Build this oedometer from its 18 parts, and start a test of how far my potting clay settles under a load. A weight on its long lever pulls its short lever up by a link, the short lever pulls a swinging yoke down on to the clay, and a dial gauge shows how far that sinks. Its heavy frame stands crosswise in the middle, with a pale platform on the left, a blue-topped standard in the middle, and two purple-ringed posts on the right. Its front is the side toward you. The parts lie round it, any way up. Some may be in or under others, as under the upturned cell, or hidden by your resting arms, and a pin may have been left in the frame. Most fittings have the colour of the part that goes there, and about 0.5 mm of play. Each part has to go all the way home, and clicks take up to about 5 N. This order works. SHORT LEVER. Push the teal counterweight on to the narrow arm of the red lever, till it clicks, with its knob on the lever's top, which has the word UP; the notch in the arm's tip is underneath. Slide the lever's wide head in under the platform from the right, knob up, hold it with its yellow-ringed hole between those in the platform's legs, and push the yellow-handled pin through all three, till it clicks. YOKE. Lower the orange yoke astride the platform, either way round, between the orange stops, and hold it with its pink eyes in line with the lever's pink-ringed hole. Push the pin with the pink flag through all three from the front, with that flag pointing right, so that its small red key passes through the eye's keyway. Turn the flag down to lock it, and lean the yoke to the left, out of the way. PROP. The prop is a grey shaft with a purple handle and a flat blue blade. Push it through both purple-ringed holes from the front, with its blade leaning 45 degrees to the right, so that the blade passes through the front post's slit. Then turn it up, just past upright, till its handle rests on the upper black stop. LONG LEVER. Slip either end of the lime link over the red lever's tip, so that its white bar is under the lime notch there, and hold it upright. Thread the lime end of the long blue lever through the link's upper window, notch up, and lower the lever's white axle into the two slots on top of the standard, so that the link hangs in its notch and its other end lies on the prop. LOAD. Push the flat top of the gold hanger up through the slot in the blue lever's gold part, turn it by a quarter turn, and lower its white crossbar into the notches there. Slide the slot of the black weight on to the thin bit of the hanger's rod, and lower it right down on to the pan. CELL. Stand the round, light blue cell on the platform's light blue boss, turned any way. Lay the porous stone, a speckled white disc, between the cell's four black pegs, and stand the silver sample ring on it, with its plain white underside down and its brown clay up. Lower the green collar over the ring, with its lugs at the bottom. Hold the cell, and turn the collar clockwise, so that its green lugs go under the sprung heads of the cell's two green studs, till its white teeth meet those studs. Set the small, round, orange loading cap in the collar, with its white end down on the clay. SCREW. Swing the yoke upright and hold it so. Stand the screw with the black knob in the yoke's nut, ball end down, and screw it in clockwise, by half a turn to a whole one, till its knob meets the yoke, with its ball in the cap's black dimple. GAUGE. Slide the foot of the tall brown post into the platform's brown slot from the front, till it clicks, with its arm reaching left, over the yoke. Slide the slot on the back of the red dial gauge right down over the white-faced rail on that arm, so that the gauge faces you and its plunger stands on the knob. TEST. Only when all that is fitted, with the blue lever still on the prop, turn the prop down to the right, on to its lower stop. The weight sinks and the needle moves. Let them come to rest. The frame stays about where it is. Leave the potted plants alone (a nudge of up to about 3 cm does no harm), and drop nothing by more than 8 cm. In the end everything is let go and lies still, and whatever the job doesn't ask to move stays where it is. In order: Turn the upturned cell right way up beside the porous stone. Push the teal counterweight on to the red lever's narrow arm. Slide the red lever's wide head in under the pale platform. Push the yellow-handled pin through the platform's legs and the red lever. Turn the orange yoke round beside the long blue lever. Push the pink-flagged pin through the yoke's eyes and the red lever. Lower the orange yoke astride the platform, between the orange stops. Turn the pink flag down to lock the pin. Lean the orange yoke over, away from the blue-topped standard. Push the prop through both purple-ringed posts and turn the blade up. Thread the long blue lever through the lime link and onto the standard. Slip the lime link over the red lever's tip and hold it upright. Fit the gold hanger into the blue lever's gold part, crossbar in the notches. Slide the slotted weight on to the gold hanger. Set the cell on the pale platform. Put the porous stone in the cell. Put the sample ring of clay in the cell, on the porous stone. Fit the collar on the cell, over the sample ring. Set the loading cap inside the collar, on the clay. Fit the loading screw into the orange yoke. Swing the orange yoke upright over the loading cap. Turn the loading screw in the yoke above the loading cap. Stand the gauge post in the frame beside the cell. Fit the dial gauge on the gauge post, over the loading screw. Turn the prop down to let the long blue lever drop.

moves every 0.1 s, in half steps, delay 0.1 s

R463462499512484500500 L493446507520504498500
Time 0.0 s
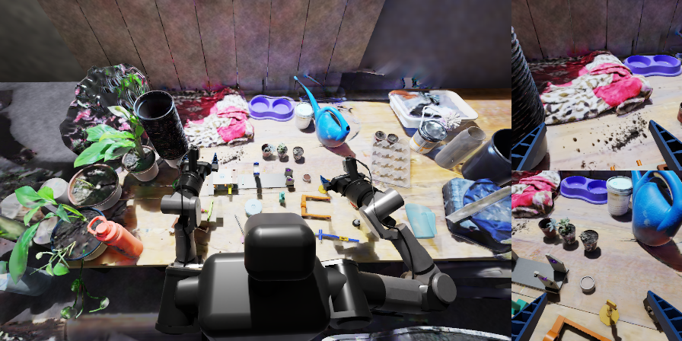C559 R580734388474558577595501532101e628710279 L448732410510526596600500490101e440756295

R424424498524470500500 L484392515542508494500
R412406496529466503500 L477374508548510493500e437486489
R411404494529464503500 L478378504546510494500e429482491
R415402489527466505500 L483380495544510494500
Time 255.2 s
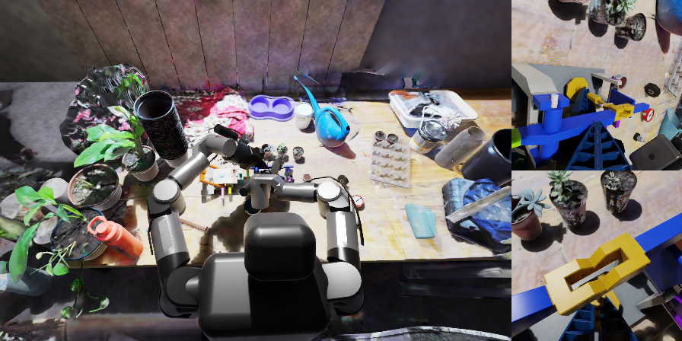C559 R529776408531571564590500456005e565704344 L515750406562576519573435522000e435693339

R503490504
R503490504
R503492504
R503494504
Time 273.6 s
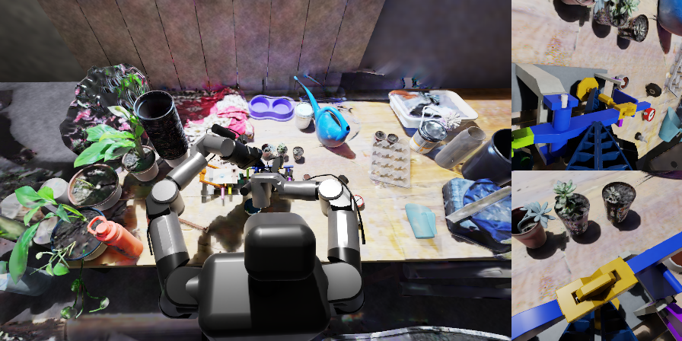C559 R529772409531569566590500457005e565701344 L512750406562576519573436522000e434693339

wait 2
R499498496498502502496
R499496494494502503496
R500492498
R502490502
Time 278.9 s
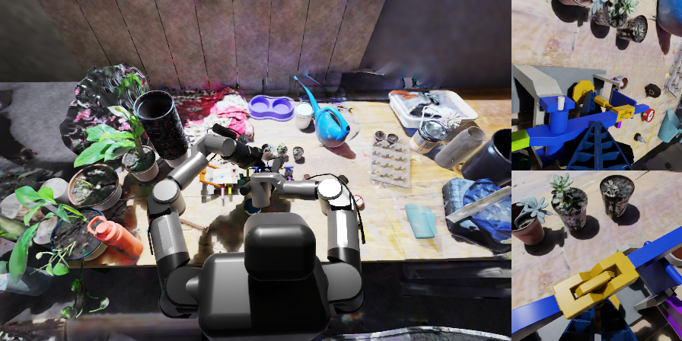C559 R529773408531571564590501456005e565700344 L513750407562576519573435523000e435693339

R503486504
R503486504
R503490504
R501492504
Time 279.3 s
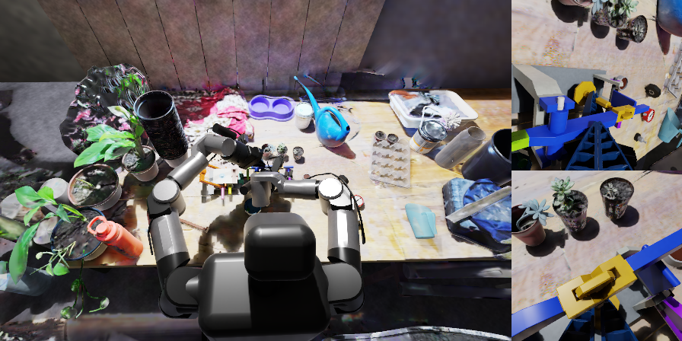C559 R529772408531571564590501456005e565699344 L513750407562576519573435522000e435693339

R501492504
R503492504
R501494504
R501496504
R500496502
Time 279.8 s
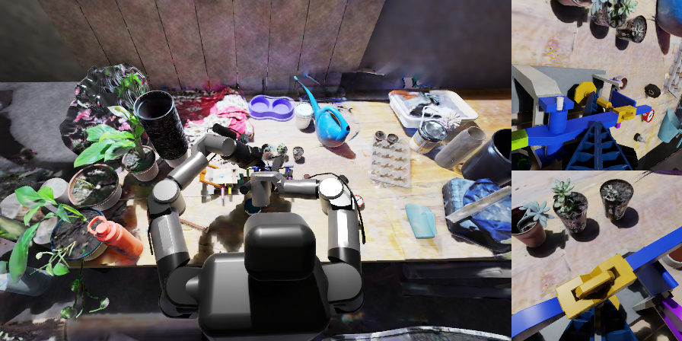C559 R529771408531571564590501456005e565699344 L513750407562576519573435522000e435693339

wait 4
R500502502
R502506502
R502508500
R502512498
R501510496
R501508496
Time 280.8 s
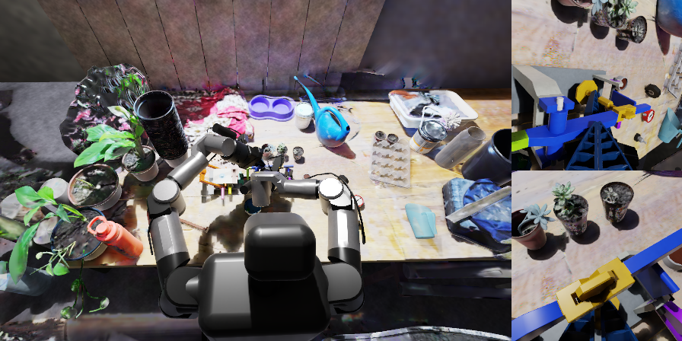C559 R529771409531570564590502456005e565699344 L513750407562576519573435522000e435693339

R501504496
R501502496
R502500498
R502498498
hold
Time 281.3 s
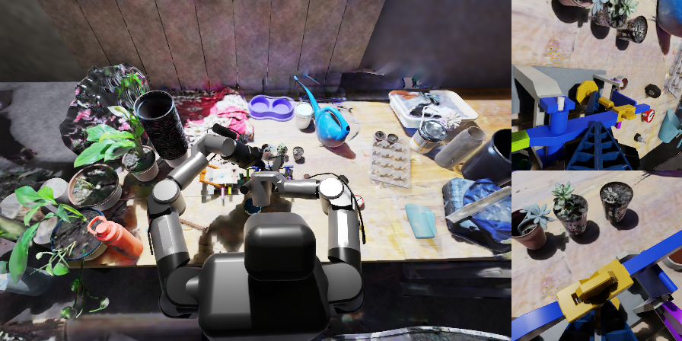C559 R529770408531570564590502456005e565699344 L513750407562576519573435523000e435693339

hold
R502504498
R502504498
R502504498
R502504498
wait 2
R500498500
R500492500
R500486500
R500482502
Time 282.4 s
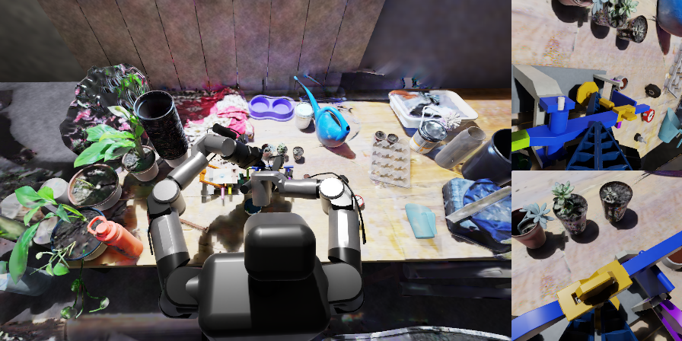C559 R529770408531571564590501456005e566698344 L513750407562576519573435523000e435693339

R500482502
R500484502
R500488502
R500494502
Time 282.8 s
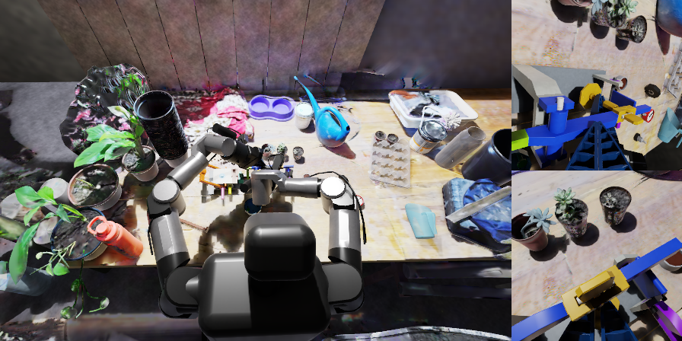C559 R529768408531571564590501456005e566697345 L513750407562576519573435523000e435693339

R500496502
R500496502
R500496502
R500496502
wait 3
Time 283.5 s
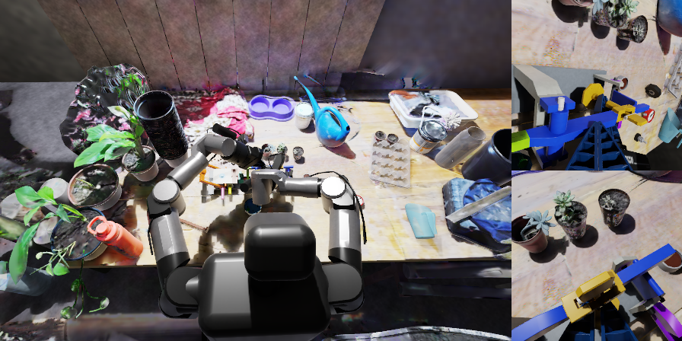C559 R530767408531570564590501455005e566697345 L513750407562576519573436523000e435693339

hold
R496502499498490500496
R493504497498482498496
R500504498500474498496
R500504498500466500496
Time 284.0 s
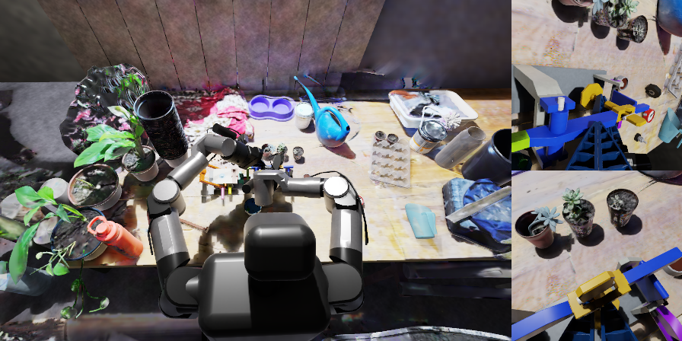C559 R528767408525571566593500464005e570696344 L513750407562576519573436523000e435693339

R506504497500464500496
R506504497500462500496
R504504497500462500496
R505504495500464500496
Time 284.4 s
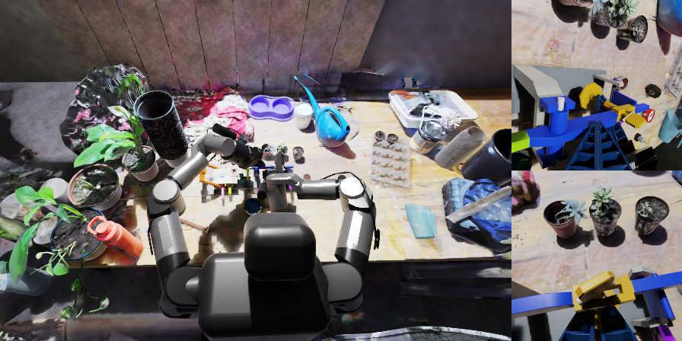C559 R528767408505570571600501492005e582693342 L513750407562576519573436523000e435693339

R505506495500472500496
R506510497498478500496
R504510497498488498496
R506506497e508512497
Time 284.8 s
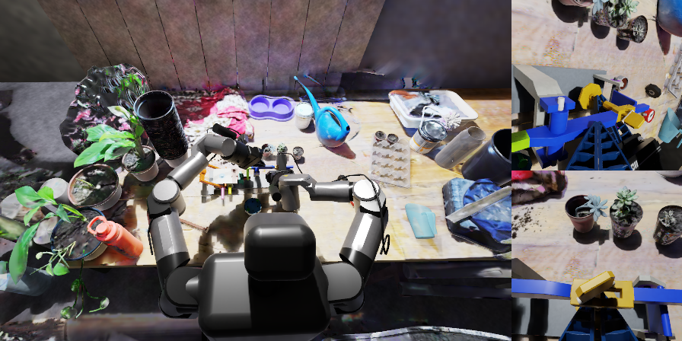C559 R528767408491570571599501512005e590691339 L513750407562576519573436523000e435693339

R499504496e504512497
R497504496
R497504496
R497504496
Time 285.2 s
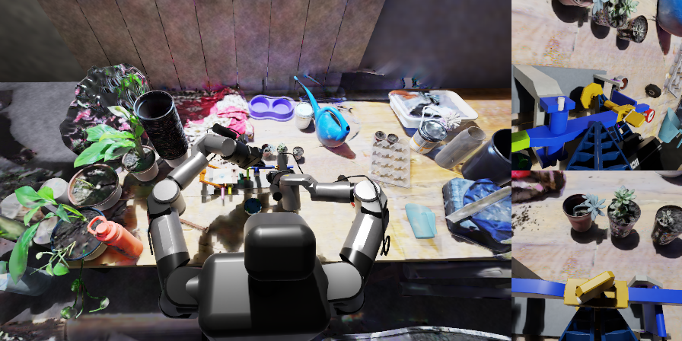C559 R529767408492570570599500512005e591692339 L513750407562576519573436523000e435693339

R497504496
hold
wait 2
R500502498500500500516
R500502498500500500516
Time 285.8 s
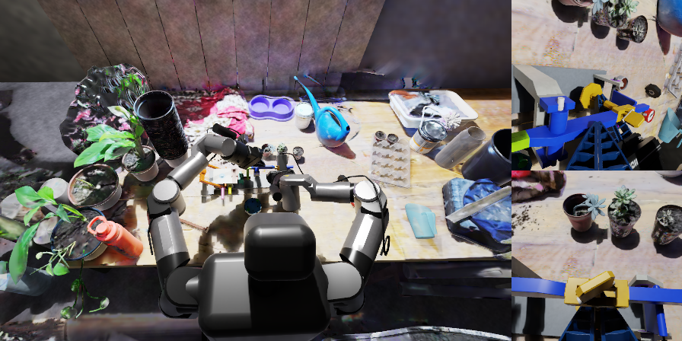C559 R529768408492570571599500512006e591692339 L513750407562576519573436523000e435693339

R500500500500500500511
hold
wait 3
R502498502500522500500
R502498502500542500500
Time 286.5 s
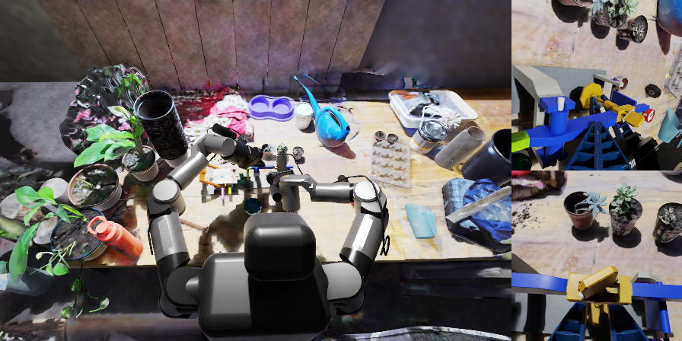C559 R529768408494571571600500508019e589693339 L513750407562576519573436523000e435693339

R489498498500544502500
R492498499500546500500
R494500501500546500493
R492498501500546500493
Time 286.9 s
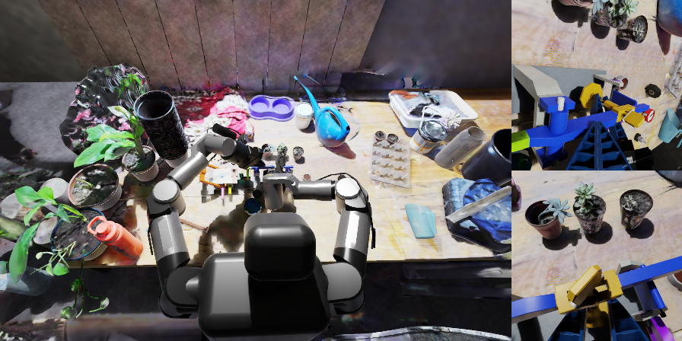C559 R530768408519571568596500473018e576696343 L513750407562576519573436523000e435693339

R494498499500526500483
R492498499500506502487
hold
hold
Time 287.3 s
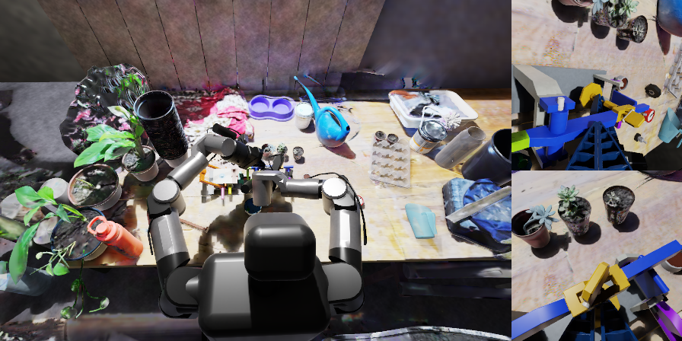C559 R529768408529571564591500459005e568698344 L513750407562576519573435523000e435693339

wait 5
R502498502500492498496
R502496502502482498496
R500498500502472500496
R500500498500468500496
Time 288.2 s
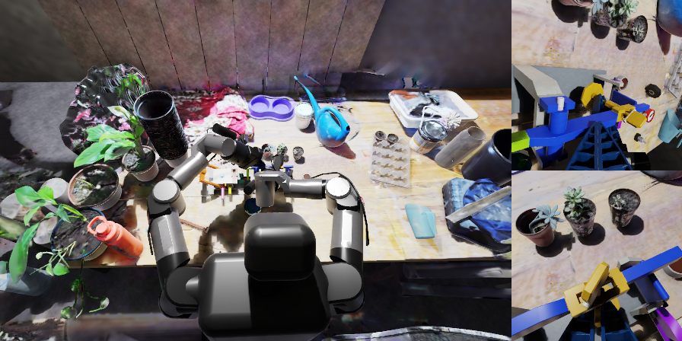C559 R529767408523570567594500467005e571697344 L513750407562576519573435522000e435693339

R502500500500468500496
R502500500500468500496
R504502499500468498496
R502502500500468498496
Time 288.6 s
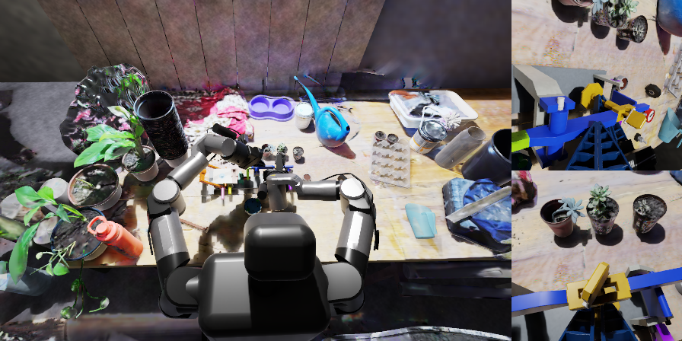C559 R529767408507571571600500490005e582695342 L513750407562576519573435522000e435693339

R502502498500470500496
R502502498500470500496
R504508499500484500496
R504512499e509516494
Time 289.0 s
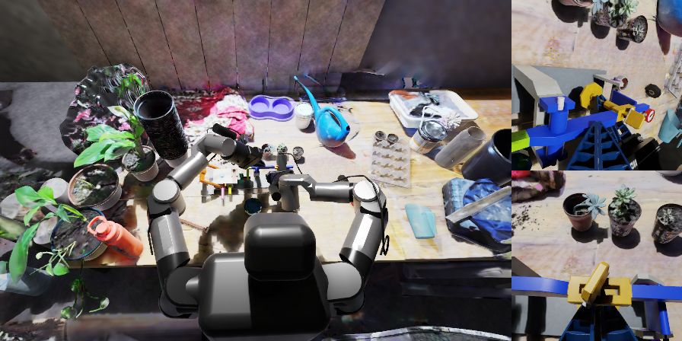C559 R529768408492571570599500511005e590693339 L513750407562576519573435522000e435693339

R498508498e502514498
R497506496
R497506496
R497506496
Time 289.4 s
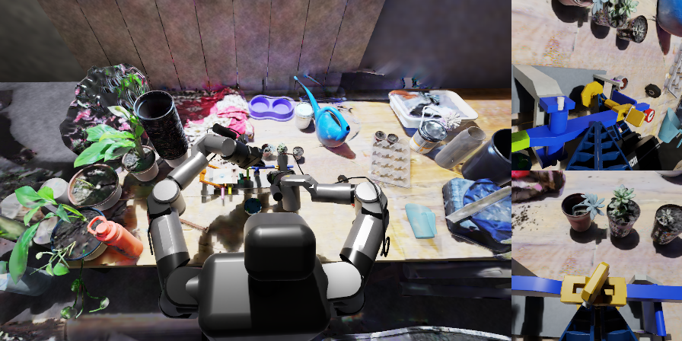C559 R529768408491570571599500512005e592694338 L513750407562576519573435522000e435693339

R497506496
R497506496
R497506496
R497506496
R497506496500498500514
R497506496500498500509
R497506496498498498505
hold
R496498501
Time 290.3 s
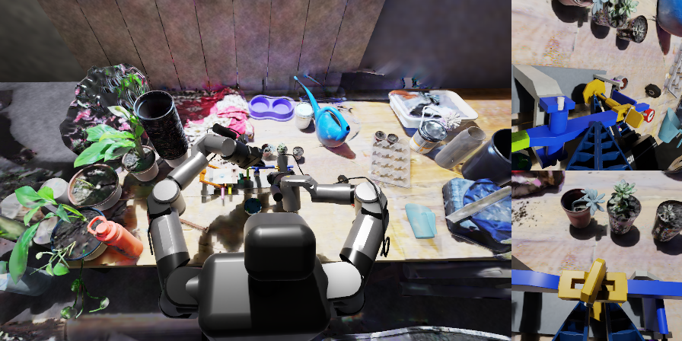C559 R529769408491571570599500512014e592694338 L513750407562576519573435522000e435693339

hold
R501490492 L498490498
R501482486 L496478499
R506464468 L481456495
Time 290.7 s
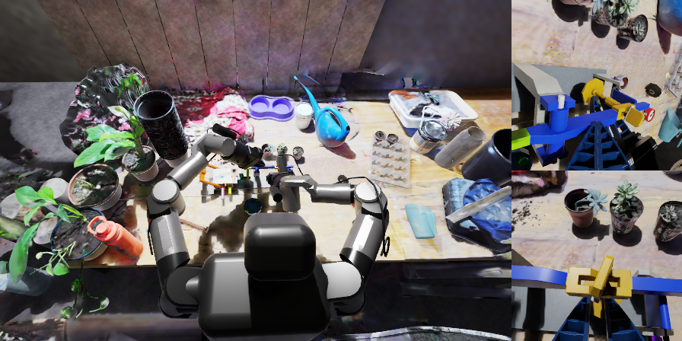C559 R528768406491571570599500513014e592694338 L513750406561577519573436523000e434692339

R508450454 L468438492
R477422474508510523500 L481418506514502479500
R449402499516520544500 L504404520527508458500
R446406514515522550500 L492400522534508455500
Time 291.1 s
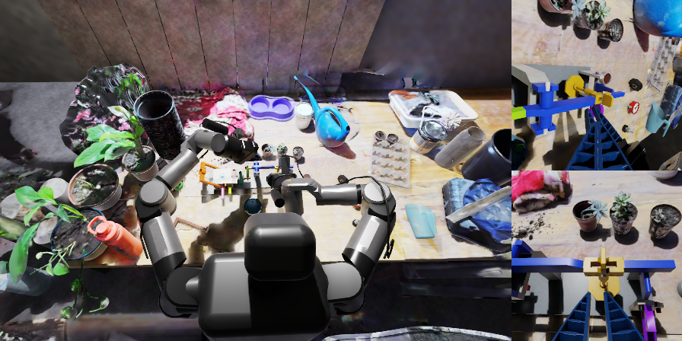C559 R526756400487567573599511507014e595690337 L510735407570568523566427515000e427690336

R454420517509524549500 L478394524537504457500
R467438520505528548500e494528503 L457390518540500462500e442550464
R471448520503530548500e489534506 L443390511542498466500e446554459
R488468521496534545500 L429394499546496471500
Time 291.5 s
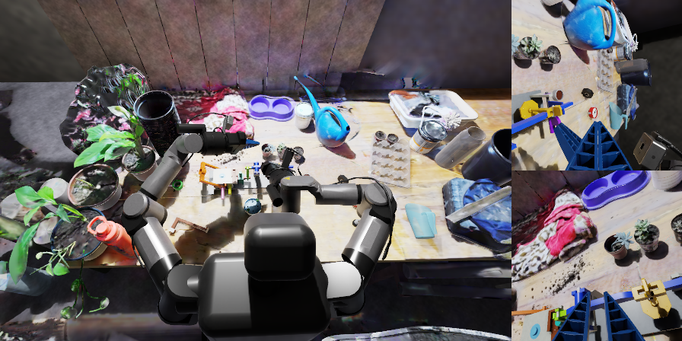C559 R517739404480555581588547490014e594692337 L505712410586536535542410489000e415698329

R494476523492534544500 L421404488545496478500
R504488524490536543500 L415416469544496486500
R514496522487536541500 L409426458545494492500
R520504519485538539500 L406452442546494508500
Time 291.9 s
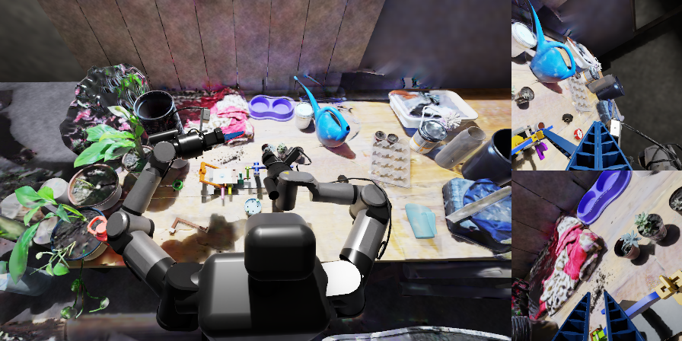C559 R516734409484553583562571466014e592697338 L489693406589510544530414458000e403704318

R526508520485540537500 L404476430546494518500
R528512519485540537540 L407514428540492531500e450518406
R530512519485540537540e491534498 L412548431534490541500e457512400
R534514516485540537540e493534497 L416570444525490548500
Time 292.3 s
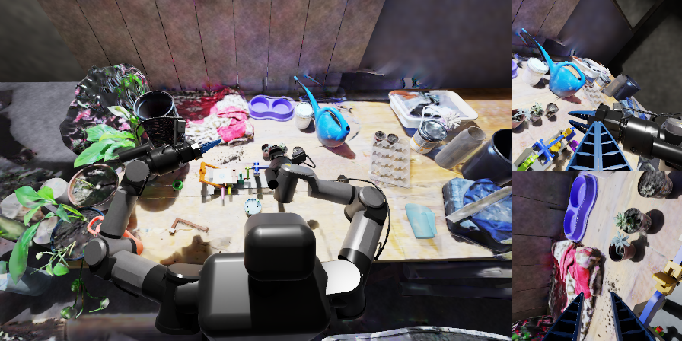C559 R522735414492558581526579445036e590701338 L470690392586509551545439435000e392707300

R535516516485540539521 L419588458516488552500
R540514517487542537509 L420598466510488553500
R539512515487542537500 L422600472503488550500
R539514513488542537500 L420600474501490549500e493490449
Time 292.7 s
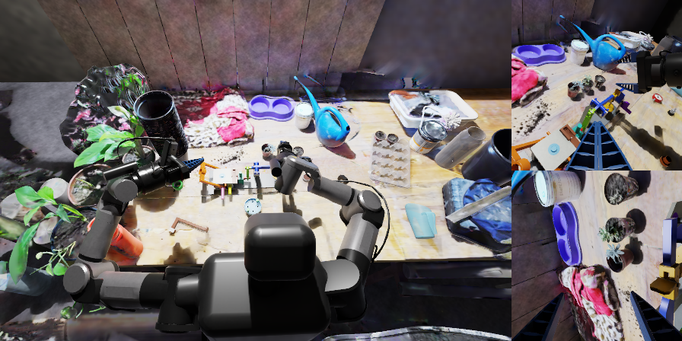C559 R529737417499565576485575436067e589706337 L453708384573533560568469434000e386703282

R543514514488544535500 L420598474499492547500e496498456
R547514512488544535500 L422598476495492542500
R547514512490544536500 L426600475493494540500
R550520507490544534500 L442608474489496530500
